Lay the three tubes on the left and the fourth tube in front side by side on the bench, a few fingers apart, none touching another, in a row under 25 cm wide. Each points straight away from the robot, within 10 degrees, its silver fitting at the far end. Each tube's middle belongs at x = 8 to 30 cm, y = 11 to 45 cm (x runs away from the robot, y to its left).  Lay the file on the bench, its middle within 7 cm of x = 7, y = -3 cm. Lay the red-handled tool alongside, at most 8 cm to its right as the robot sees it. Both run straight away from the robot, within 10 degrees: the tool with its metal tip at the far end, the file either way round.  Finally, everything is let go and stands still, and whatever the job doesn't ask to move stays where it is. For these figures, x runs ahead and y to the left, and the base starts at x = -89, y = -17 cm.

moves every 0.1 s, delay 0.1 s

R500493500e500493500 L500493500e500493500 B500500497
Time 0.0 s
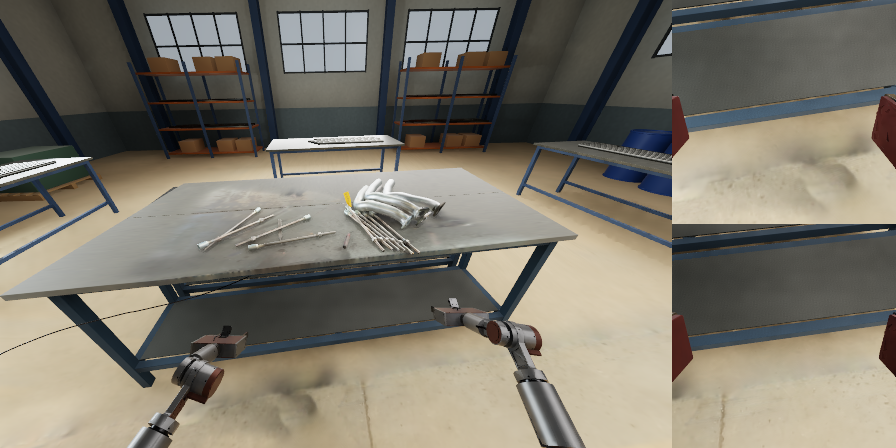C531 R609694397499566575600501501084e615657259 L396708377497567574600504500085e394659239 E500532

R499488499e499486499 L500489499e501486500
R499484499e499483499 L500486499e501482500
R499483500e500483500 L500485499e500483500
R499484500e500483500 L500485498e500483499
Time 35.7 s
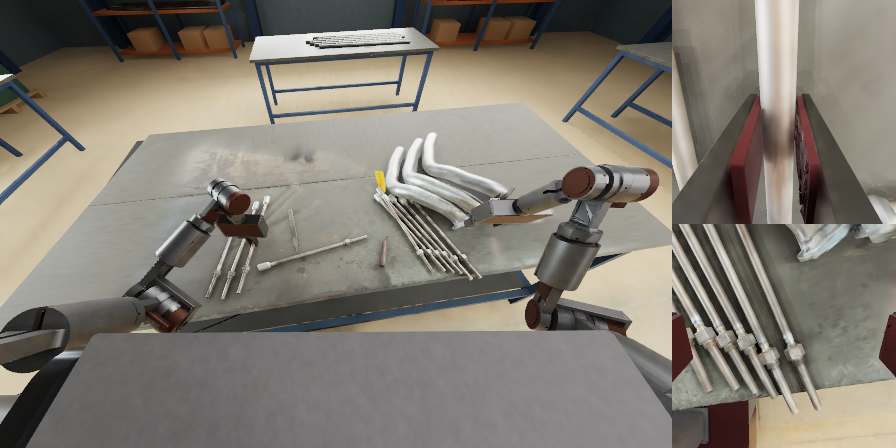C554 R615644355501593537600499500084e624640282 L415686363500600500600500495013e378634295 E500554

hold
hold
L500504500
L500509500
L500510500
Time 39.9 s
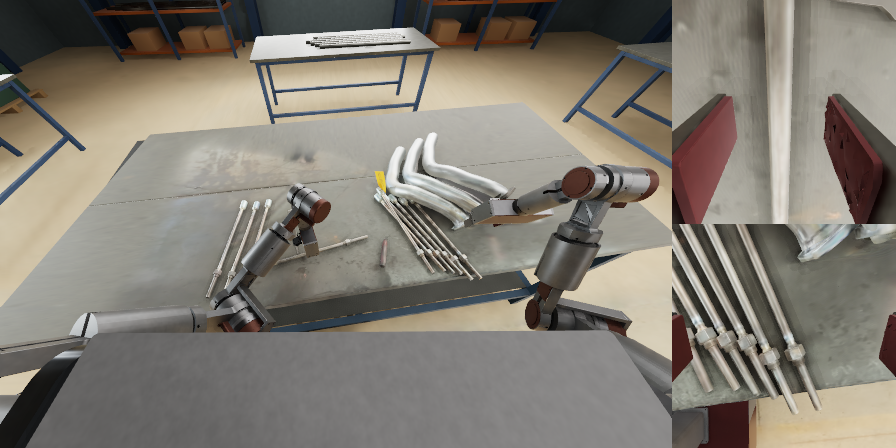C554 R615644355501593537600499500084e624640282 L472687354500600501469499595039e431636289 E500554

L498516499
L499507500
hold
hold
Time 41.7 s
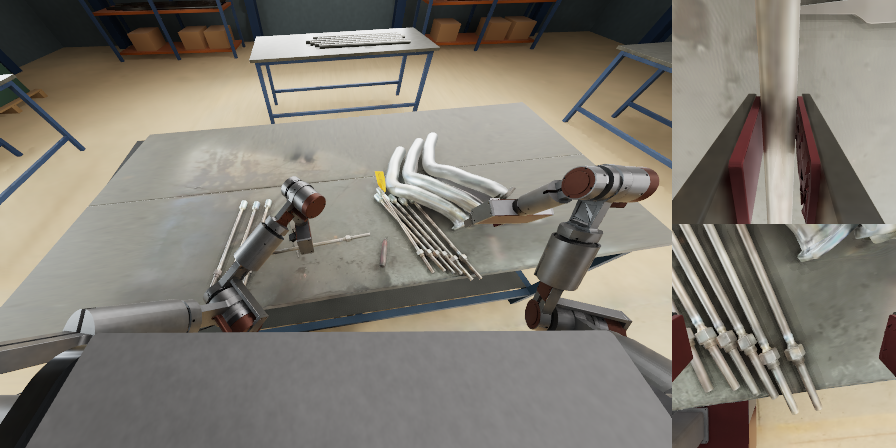C554 R615644354501593537600499500084e624640282 L468675355500600500489500599013e423634296 E500554

L473496513500533500490
L472499513500532500490
L473499512500531500490
L473499513501532500490
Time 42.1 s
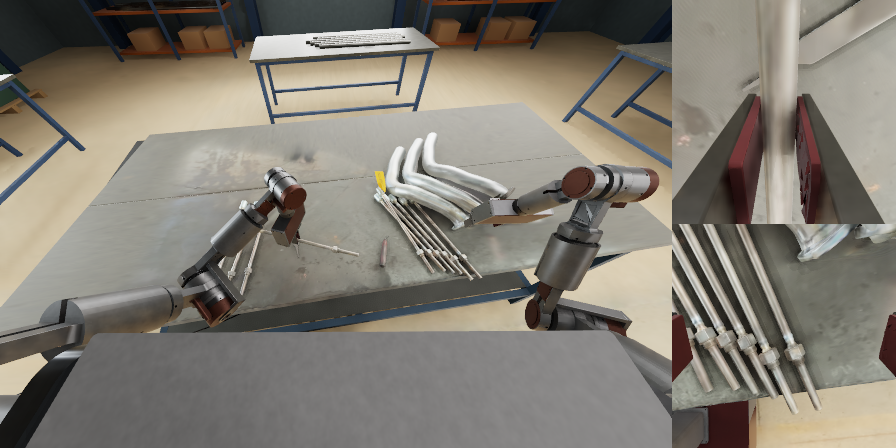C554 R615644355501593537600499500084e624640282 L456674360500600500540500592013e406629305 E500554

L473500512501532500490
L473499512500531500490
L473499513500532500490
L473499513500532500490
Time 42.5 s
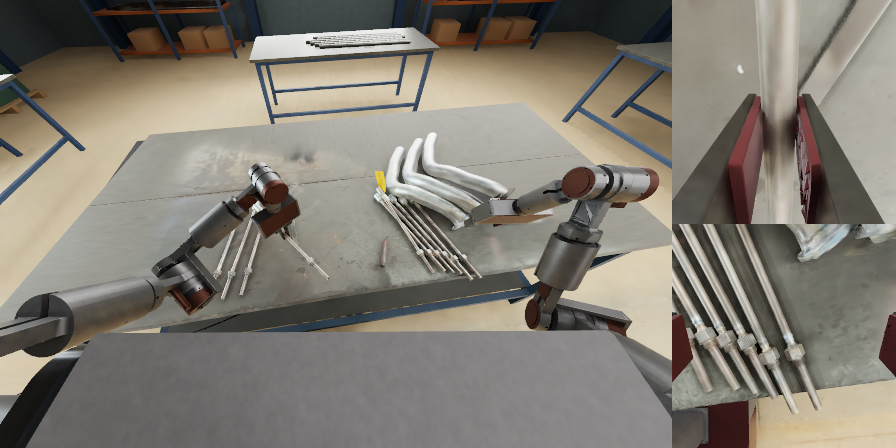C554 R615644355501593537600499500084e624640282 L447673365501600500577499564013e394625309 E500554

L473499512500532501490
L473501512501532501490
L473503513501531500490
L478516510500524500490
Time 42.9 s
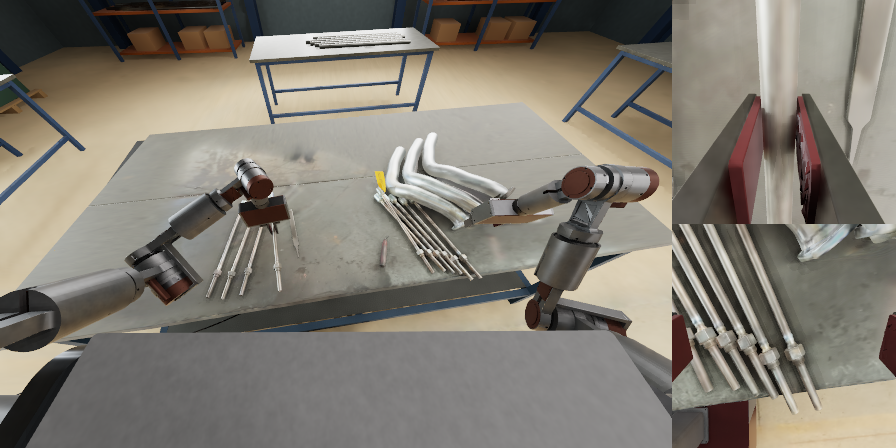C554 R615644355501593537600499500084e624640282 L436674370500600501598500518013e382618312 E500554

L483528507500518500490
L491527503500509500490
L497522501e505510493
L500511500e506508495
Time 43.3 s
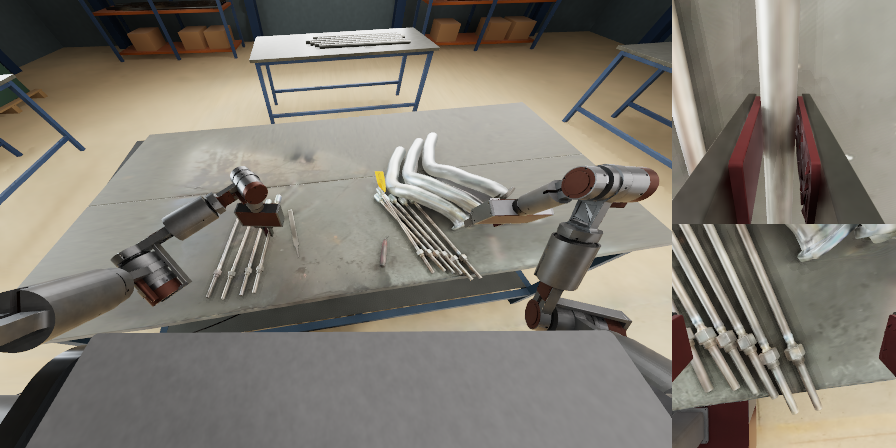C554 R615644355501593537600499500084e624640282 L429684373500600501600500496013e376617312 E500554

L501502499
hold
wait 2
L500504501
L500509500
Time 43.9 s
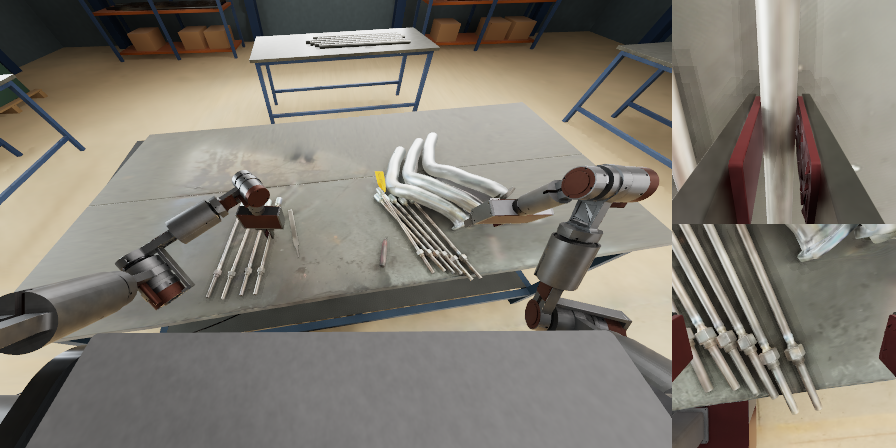C554 R615644355501593537600499500084e624640282 L429687373500600501600500496013e377620310 E500554

L500510500
L500510500
L500505500
hold
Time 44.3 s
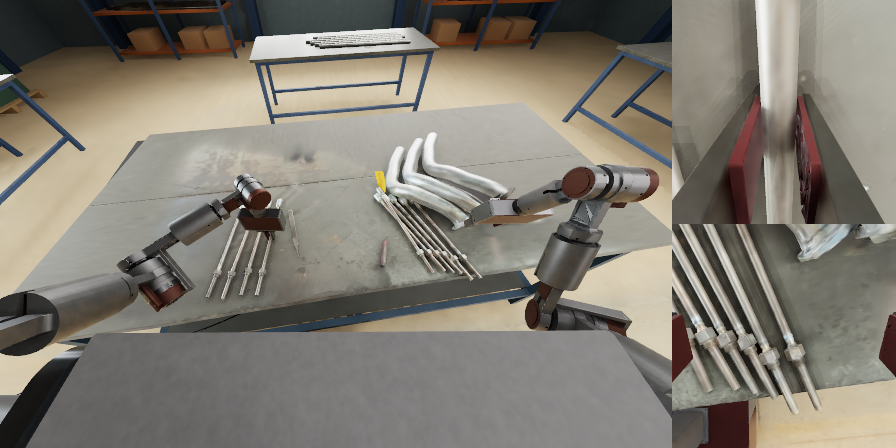C554 R615644355501593537600499500084e624640282 L429690373500600500600500496013e378620310 E500554

hold
hold
L500499500500501500534
L500499500500501500534
L500488500500500500520
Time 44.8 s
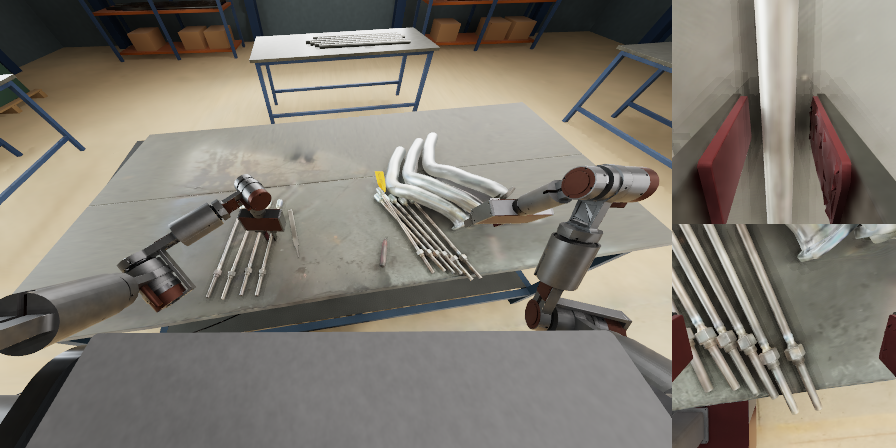C554 R615644355501593537600499500084e624640282 L429690373500600501600500496046e378620310 E500554

L500478500
L513469507500495500500
L526463513500489500500
L539479520500486500500
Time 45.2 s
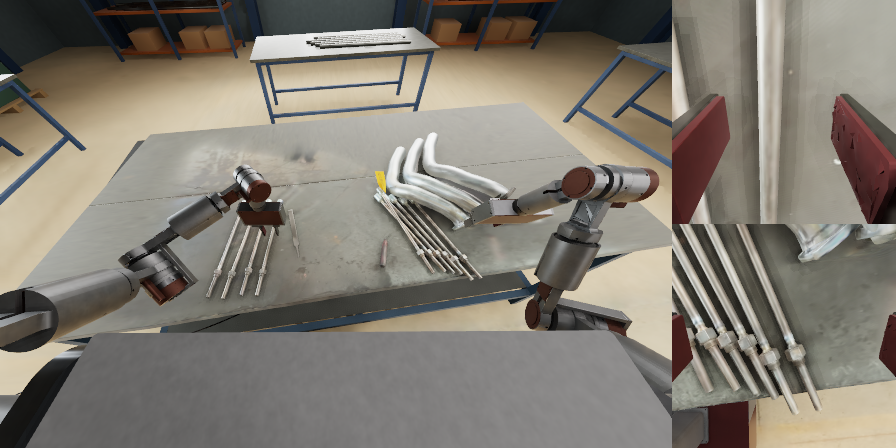C554 R614644355501593537600499500084e624640282 L434678375499600501600500504046e384617314 E500554

L546497524500483500500
L537501518500487500500e543493509
L525501512500492500500e530495505
L513500505500496500500
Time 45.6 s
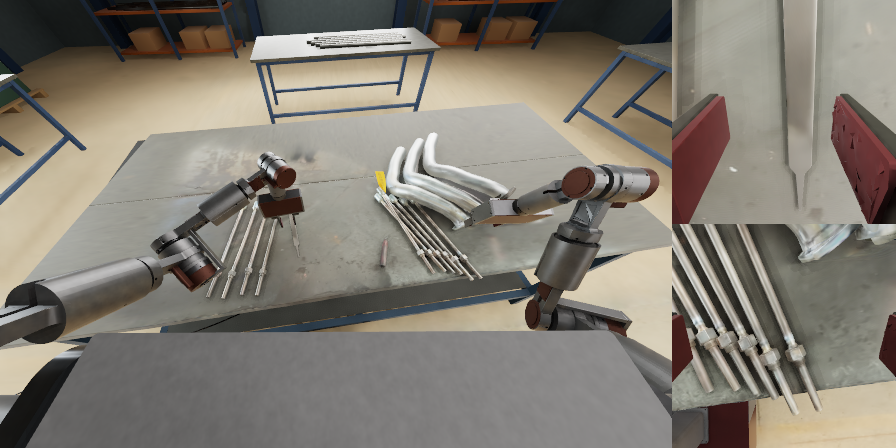C554 R615644354501593537600499500084e624640282 L449678382500600500597500523046e399613319 E500554

L503498501
hold
hold
L500508500
L499516500
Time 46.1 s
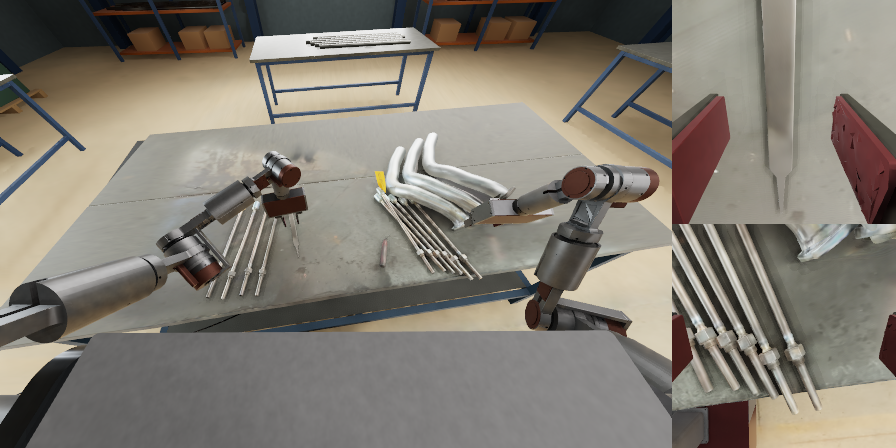C554 R615644355501593537600499500084e624640282 L451679383500600500597500525046e402613319 E500554

L498522499
L498525499
L498520499
L499514500
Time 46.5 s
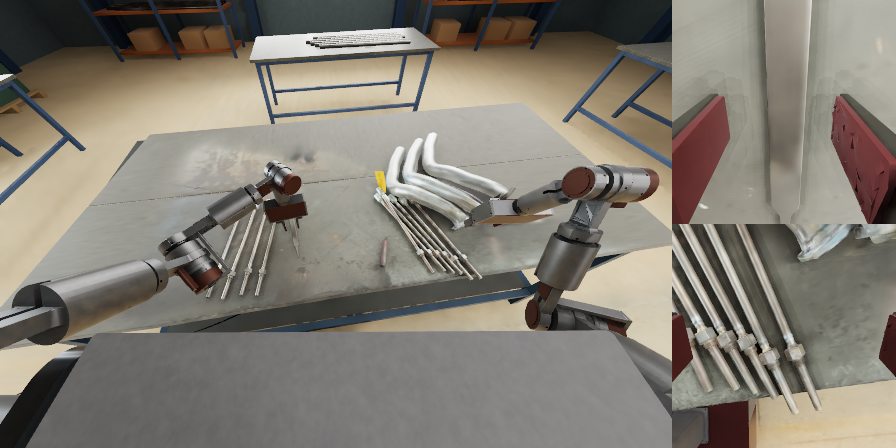C554 R615644355501593537600499500084e624640282 L450688384500600500597500526046e402615318 E500554

L499507500
hold
hold
hold
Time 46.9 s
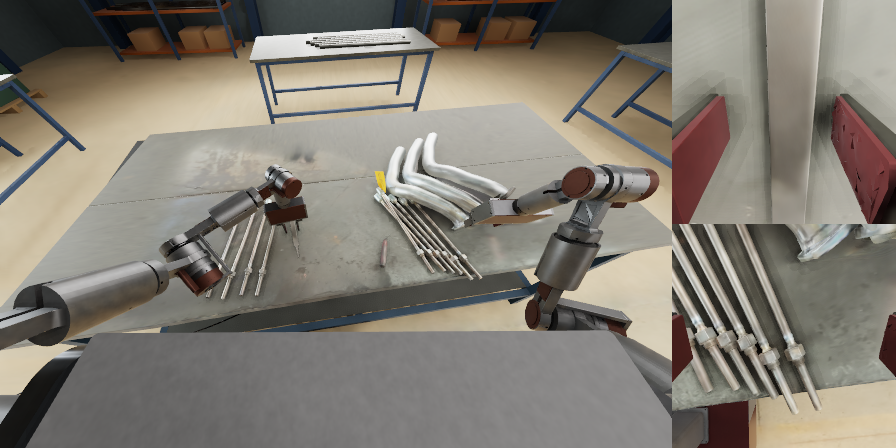C554 R615644355501593537600499500084e624640282 L450691384500600500597500526046e402616317 E500554

L501501500
L500502500
L500502500
L500502500
L500501500
L500502500
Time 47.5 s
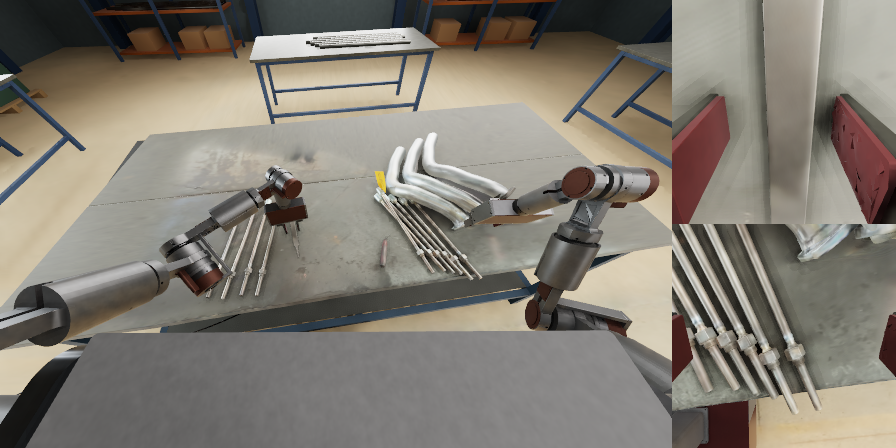C554 R615644355501593537600499500084e624640282 L450692384500600500597500526046e402616317 E500554

L500502500
hold
hold
L500499500
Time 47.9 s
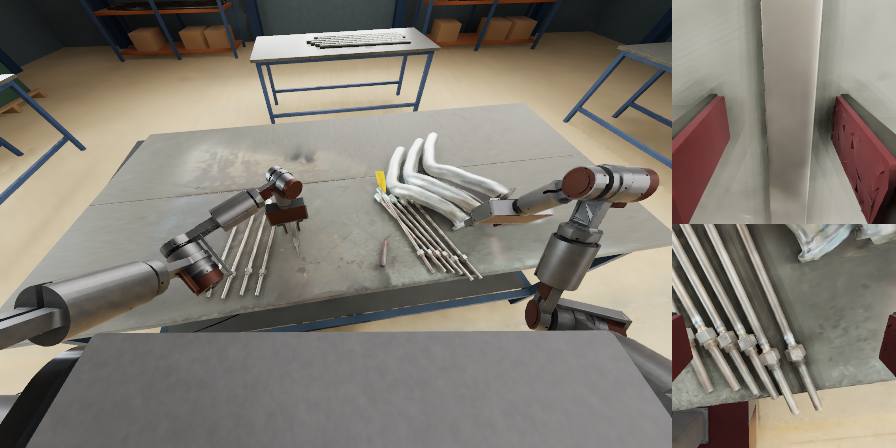C554 R615644355501593537600499500084e624640282 L450692384500600500597500525046e403616317 E500554

L500498499
L499498499
hold
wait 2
L500499500500500500460
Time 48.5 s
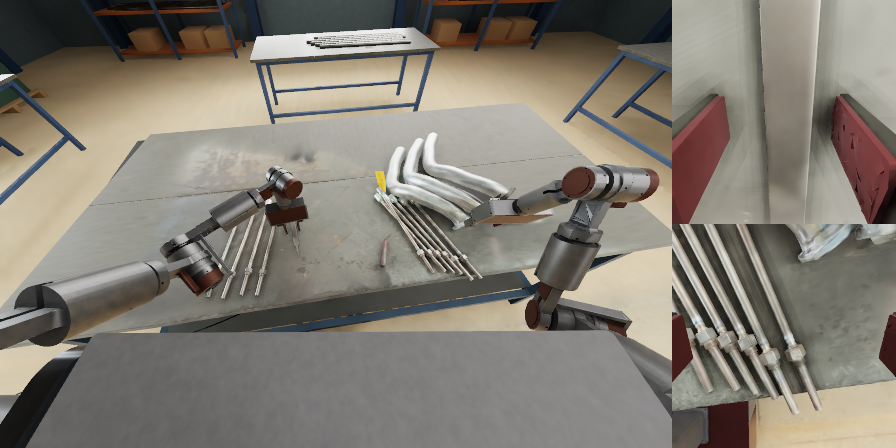C554 R615644355501593537600499500084e624640282 L450692383500600500597500525046e403616317 E500554

L500499500500500500460
L500500500500500500474
L500500500500500500481
L500499500500500500481
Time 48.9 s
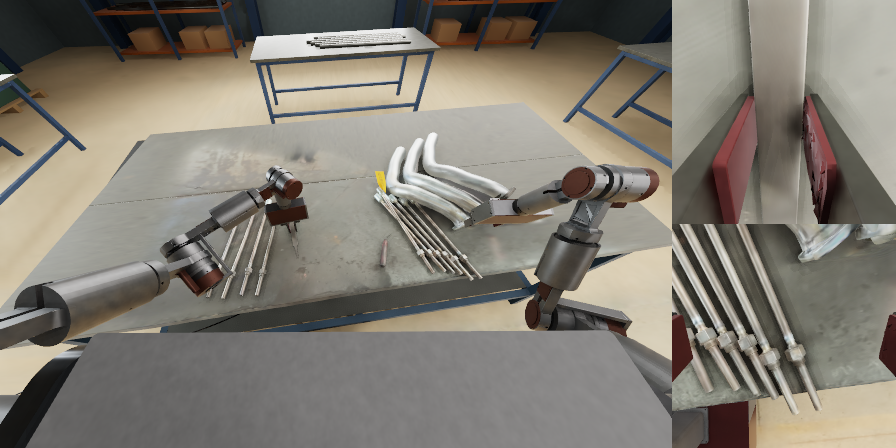C554 R615644355501593537600499500084e624640282 L450692383500600500597500525020e403616317 E500554

L500499500500500500481
L501493500
L500487500
L506478497
L512470494500502500490
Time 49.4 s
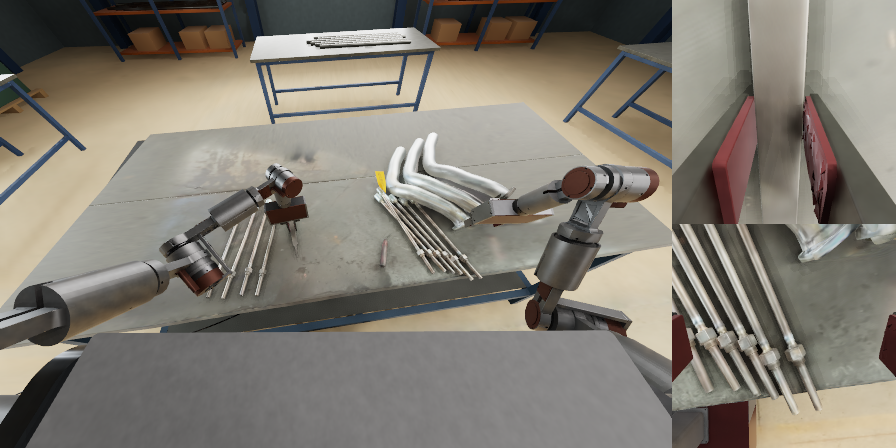C554 R615644355501593537600499500084e624640282 L451687383499600500597501525020e404615317 E500554

L530477486500505500490
L546486477500506500490
L553493474500508500490
L554498473500508500490
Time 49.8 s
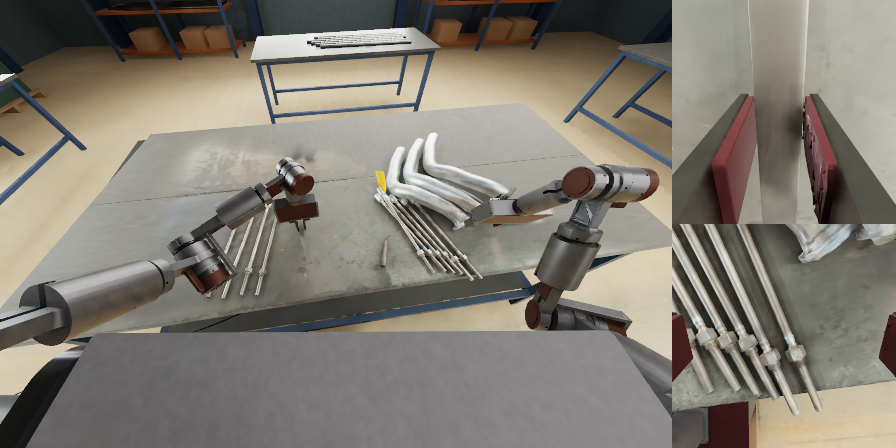C554 R615644355501593537600499500084e624640282 L468679374499600500599501516020e411615317 E500554

L554499472500507499490
L554500472500508499490
L548506476500507500490
L543511479501506500490
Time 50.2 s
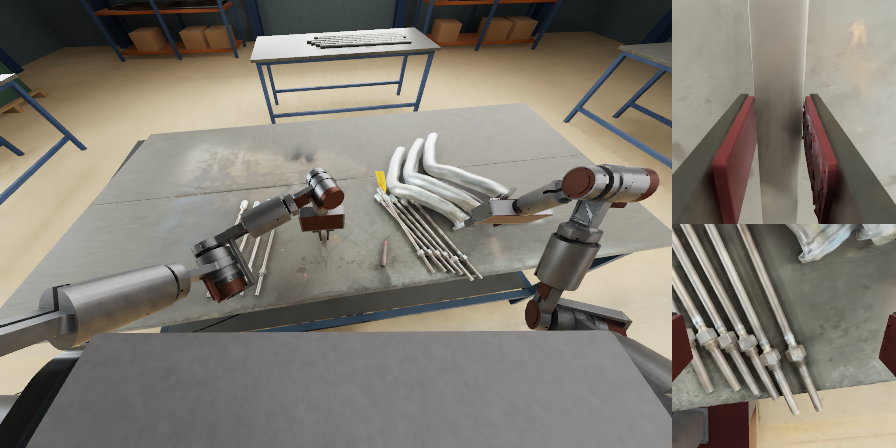C554 R615644355501593537600499500084e624640282 L488680364500600500600500507020e423615315 E500554

L526515486500503500490
L512517493
L504510498
Le503504496
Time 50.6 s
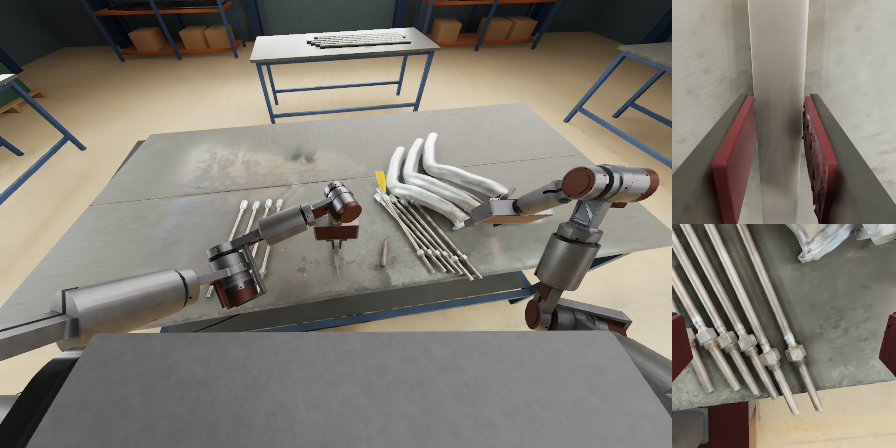C554 R615644355501593537600499500084e624640282 L497687359500600500600500503020e431616312 E500554

Le502503496
hold
hold
hold
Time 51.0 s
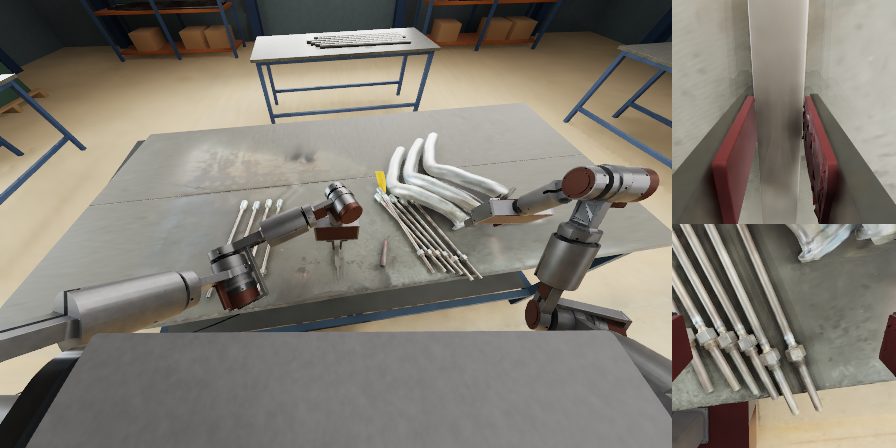C554 R615644355501593537600499500084e624640282 L498687359500600500600500503020e432617311 E500554

L500504500
L500509500
L499510500
L500509500
L500505500
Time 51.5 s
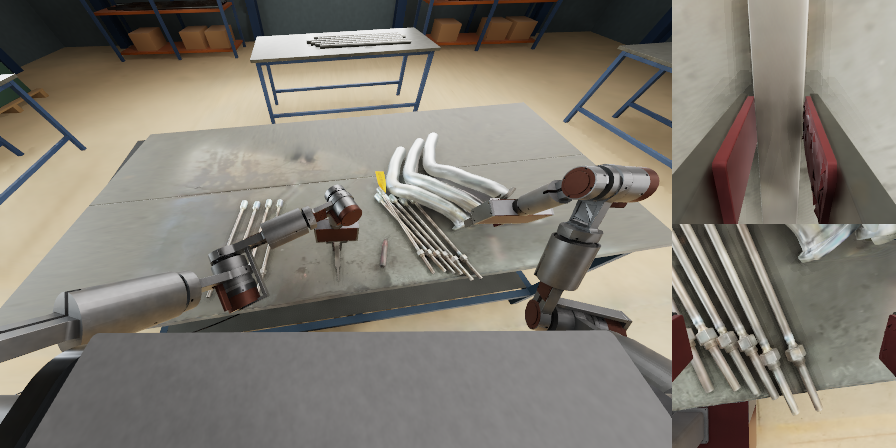C554 R615644355501593537600499500084e624640282 L498690359500600500600500504020e432617310 E500554

hold
hold
hold
R490503500499501500462 L500499500500501500521
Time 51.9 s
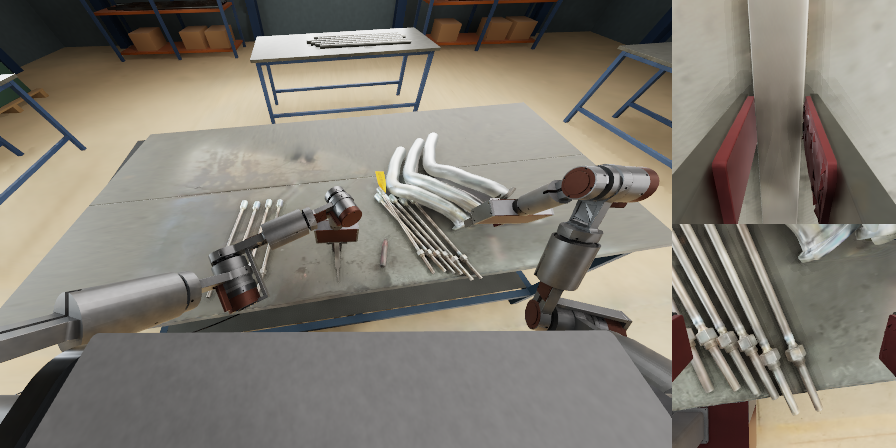C554 R615644355501593537600499500084e622641282 L498691359500600500600500503020e432617310 E500554

R480506499499502500462 L500499500500501500521
R463512498499503501482 L500490500500500500512
R451517498499505501495 L500481500
R442520498498505500500 L495467499
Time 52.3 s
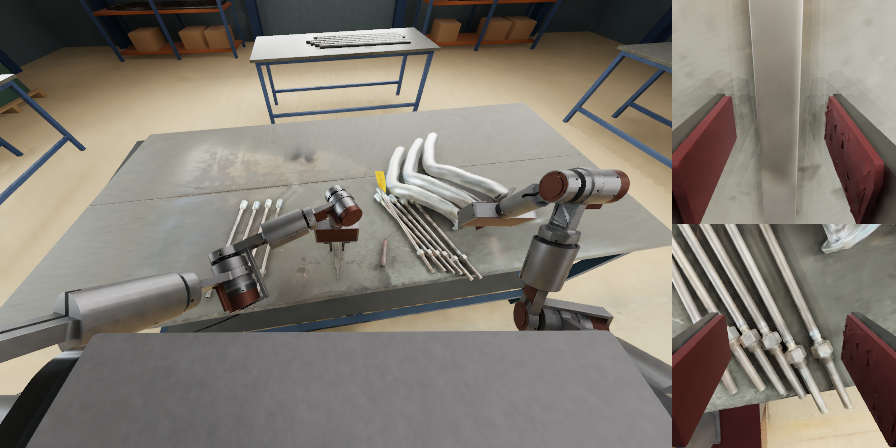C554 R601649354502593535600500494048e613643281 L498687359500600500600500502040e431617311 E500554

R436521497498506500500 L489457497
R435521497498506500500 L469463494
R436522497498506500500 L451470489
R435523497498505501500 L443480487
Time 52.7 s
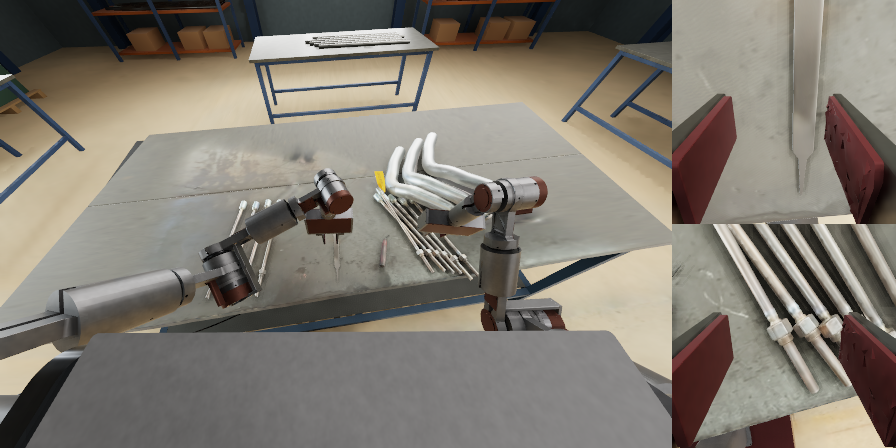C554 R573658353506594533599499483047e594646279 L486670356500600501600500502040e421619312 E500554

R435523497498505501500 L440487486
R442526499498505501500 L444489487e460519487
R450529501498504500500e474497494 L450491489e467516486
R469526502e490499498 L465494491
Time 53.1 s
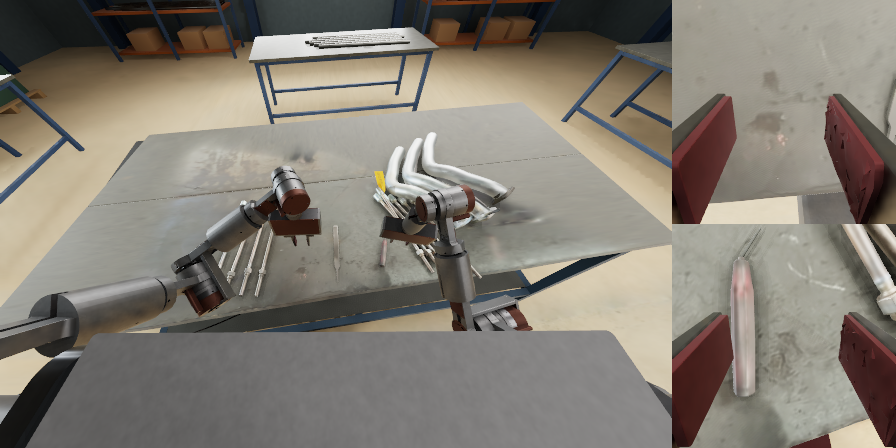C554 R549671353508595529597500475047e579646275 L462665350500600501600500503040e405626309 E500554

R487521504499501500500 L476496494
R496511503 L489498497
R499502501 L498499499
hold
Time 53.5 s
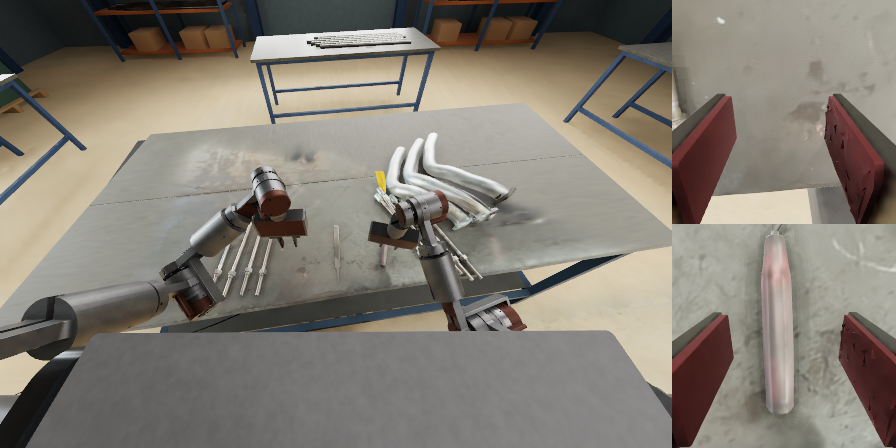C554 R545676354508596528597499474047e577646274 L456664349500600501600500503040e399628307 E500554

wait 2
R499508503501499500500
R497516506501498500500
R499521506
R501524507
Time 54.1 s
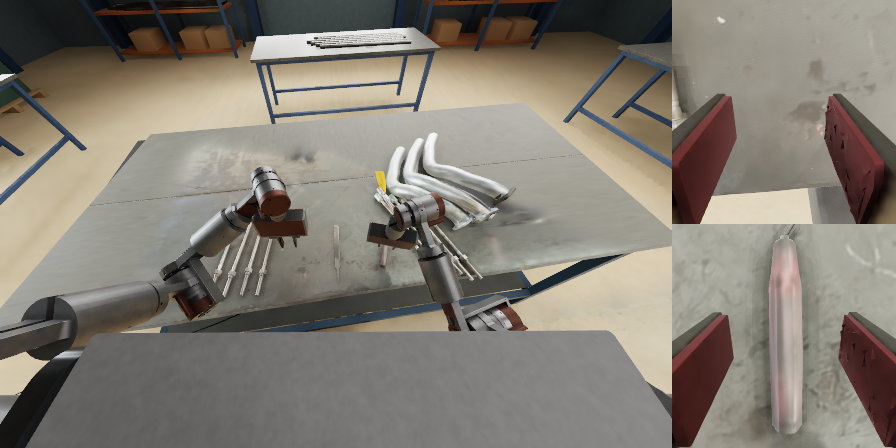C554 R545681357507595529597500476047e578646273 L456664349500600501600500503040e399628307 E500554

R501520505e511501502
R501514504e511501504
R502507503
R500501500
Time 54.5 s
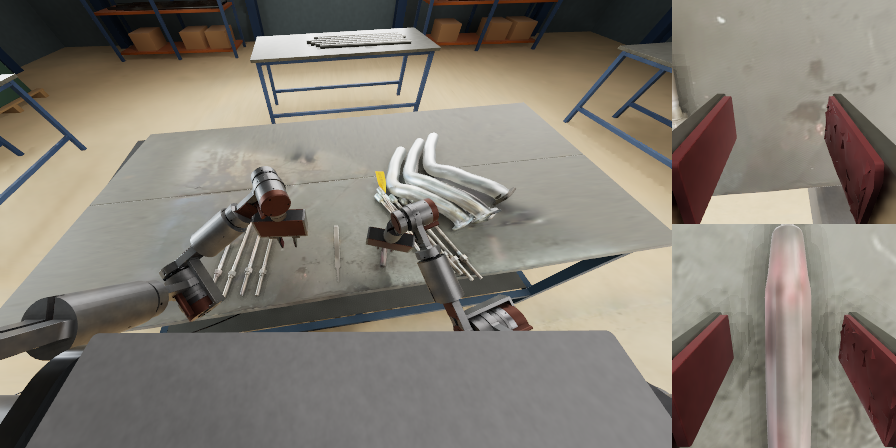C554 R545688358508595529597500476047e580647273 L456664349500600501600500503040e399628307 E500554

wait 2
R500501500
R500502500
R500502500
R500502500
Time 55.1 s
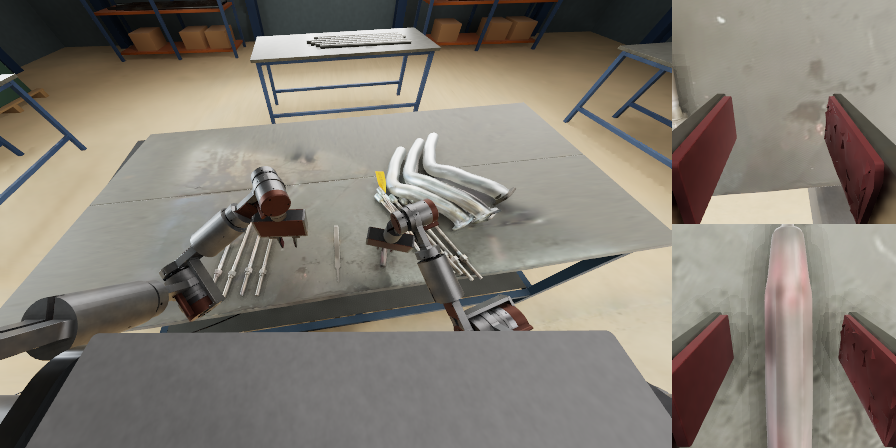C554 R545689358507595529597500476047e581647273 L456664349500600501600500503040e399628307 E500554

R500502500
R500502500e507499504
R500502500e507499504
R501502501
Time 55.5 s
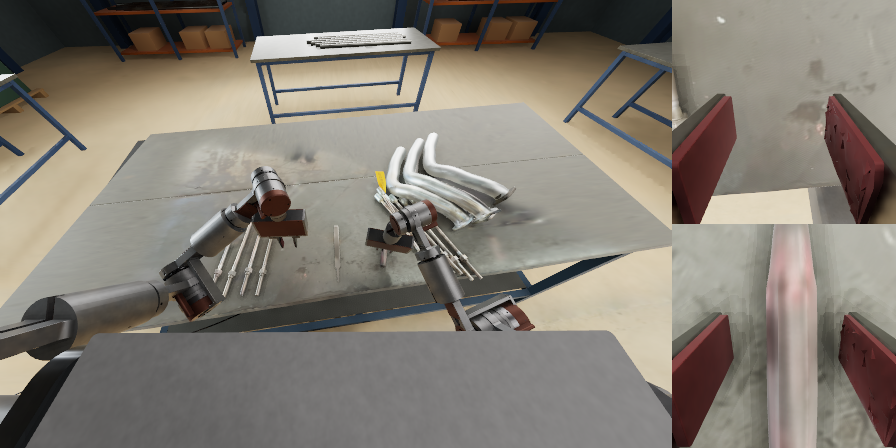C554 R545690358507595529597500476047e582647273 L456664349500600501600500503040e399628307 E500554

R500502500
R500502500
R500502500
R500502500
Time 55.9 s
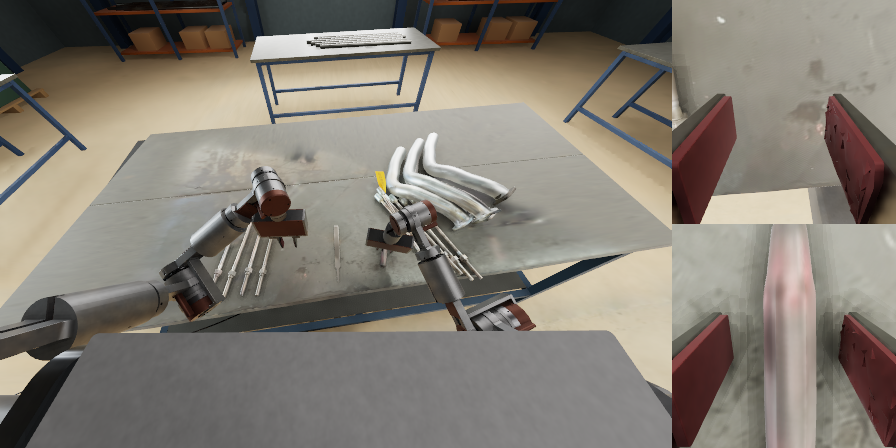C554 R545690359508595529597500476047e583647274 L456664349500600501600500503040e399628307 E500554

R500502500
R500502499
R500502499
R500500500
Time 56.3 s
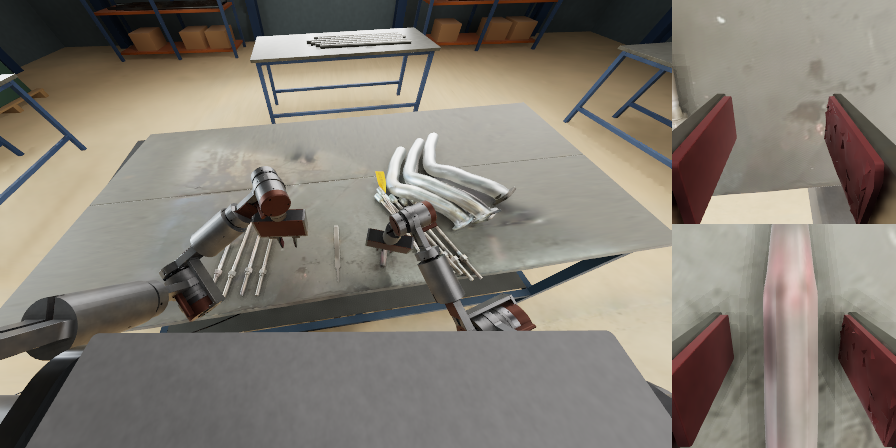C554 R545691359507595529597500476047e583647273 L456664349500600501600500503040e399628307 E500554

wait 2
R500499499
R500498499
hold
R500498500500500500460
R500496500500500500460
R500497499500500500474
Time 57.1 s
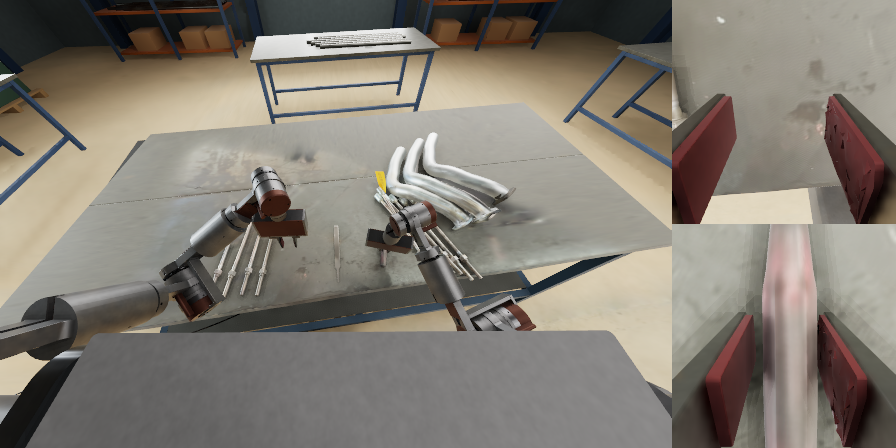C554 R545691358507595529597500475021e583647273 L456664349500600501600500503040e399628307 E500554

R500499499500500500480
R499493498500500500480
R499487496500500500480
R497475493
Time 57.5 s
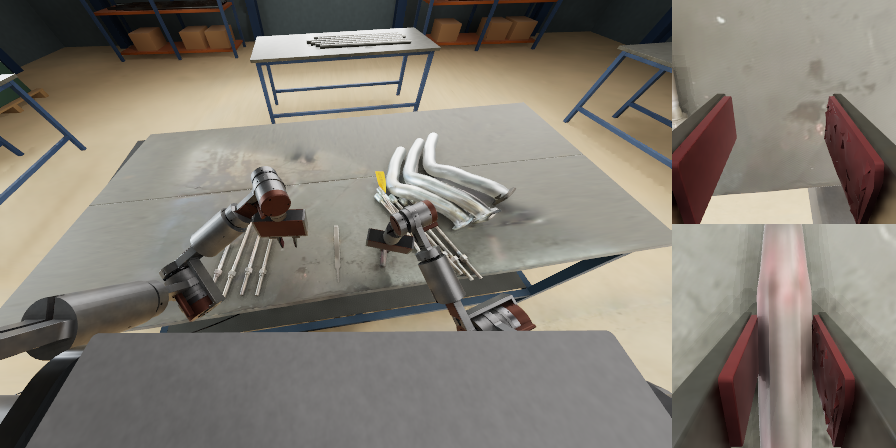C554 R545689357508595529597500475021e582647274 L456664349500600501600500503040e399628307 E500554

R494464490500499500490
R475464491500494500490
R459468492500489500490
R448485497500486500490e482487517
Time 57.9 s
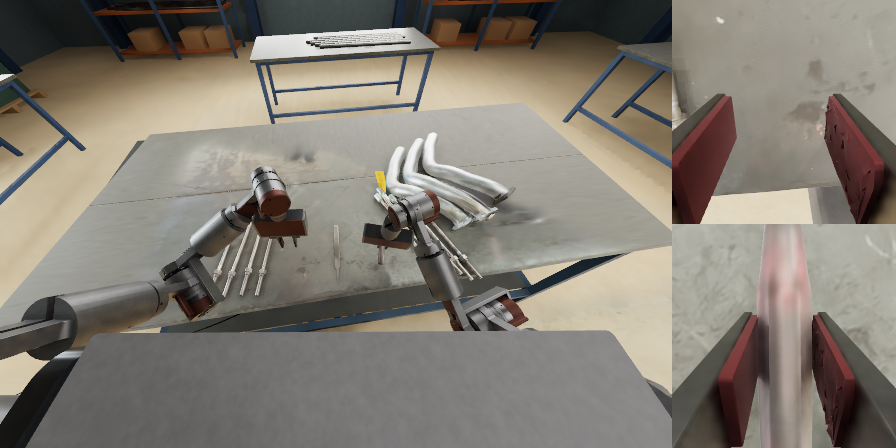C554 R538675354506595529598500481021e578645277 L456664349500600501600500503040e399628307 E500554

R443501502500485500490e483487516
R452515504500487500490
R460525503500489500490
R477525501500494500490
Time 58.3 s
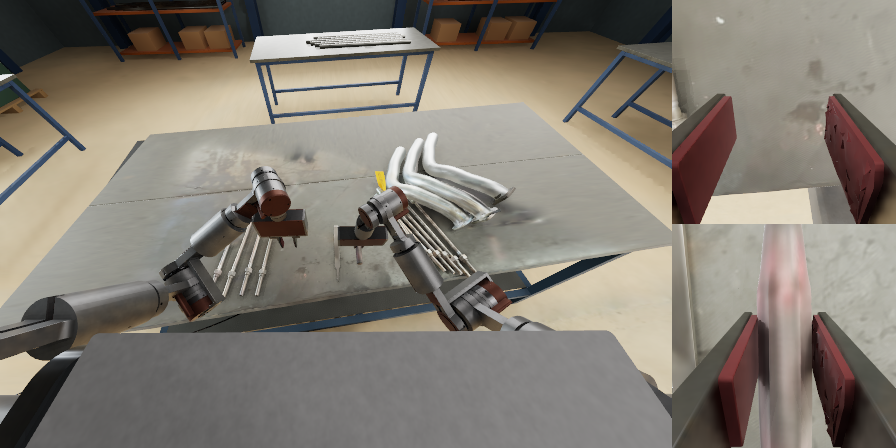C554 R514680355500596530600499504021e570640282 L456664349500600501600500503040e399628307 E500554

R491521500
R498511499e508500504
R500502499e508499506
hold
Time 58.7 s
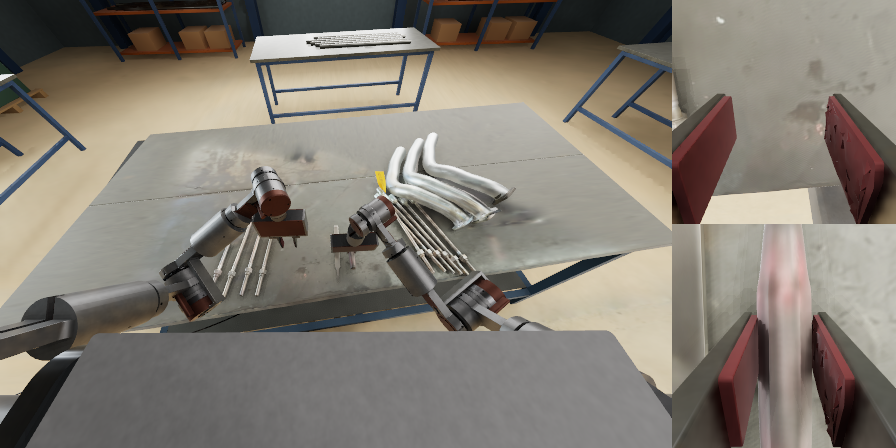C554 R511685354499596529600500505021e570641282 L456664349500600501600500503040e399628307 E500554

hold
hold
R500504500
R500509500
R500509500
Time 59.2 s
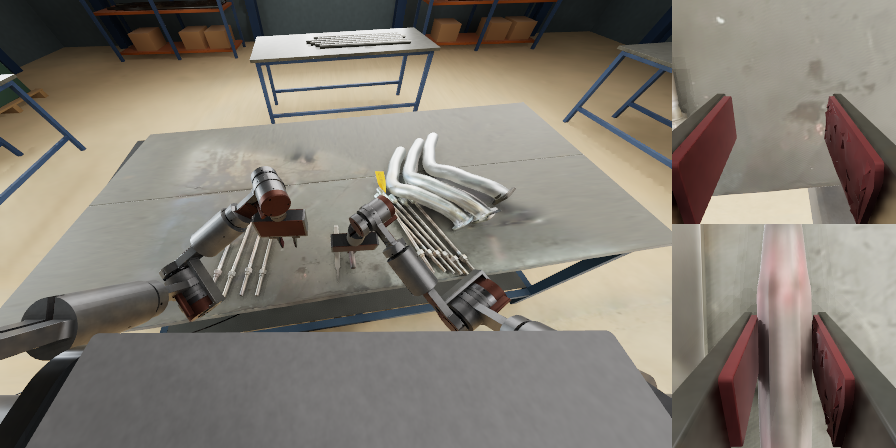C554 R511686355499595530600500505021e571641282 L456664349500600501600500503040e399628307 E500554

R500509500e508500504
R500505500e507499505
hold
hold
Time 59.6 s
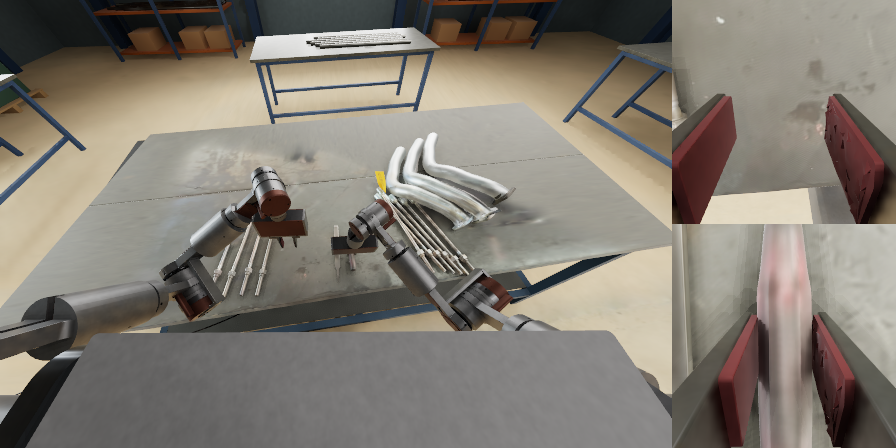C554 R512689354499595530600500505021e573641283 L456664349500600501600500503040e399628307 E500554

hold
R500499500500499500522
R500499500500499500522
R500491500500500500512
